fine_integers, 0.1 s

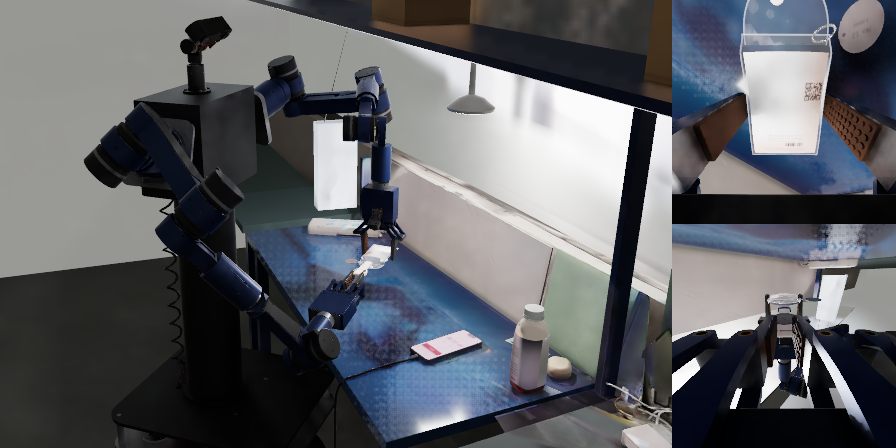R 420 -130 112, 5 99 13, -100 4 1, 15. L 428 31 109, 0 0 -100, -100 6 0, 68. Camera 935 -1677 843, -32 88 -34, 94 34 0
42048,-13042,11160,-10773,11404,12401,1497,42850,3081,10941,21527,-22847,-46,6793

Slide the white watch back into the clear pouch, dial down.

42102,-13028,11265,-10741,11429,12348,0,42847,3090,10940,21528,-22849,-50,2756
